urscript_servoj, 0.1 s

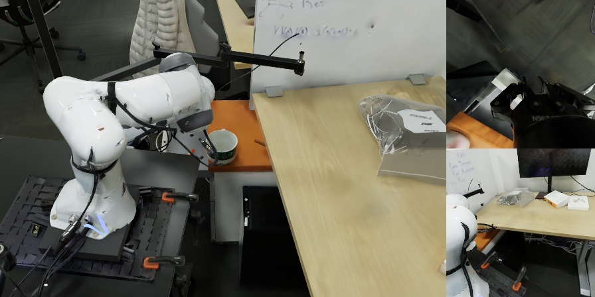R joints 44 99 45 -95 -112 126 98, 489 58 -303, -2 -13 -99, 60 79 -11, 36. Camera -683 -379 1001, 70 8 -71, 11 -99 0
servoj([0.7685, 1.7338, 0.7797, -1.6534, -1.9480, 2.1921, 1.7126])
rq_move(151)

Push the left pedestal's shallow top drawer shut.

servoj([0.7915, 1.7158, 0.7280, -1.5603, -2.0298, 2.1185, 1.8028])
rq_move(152)
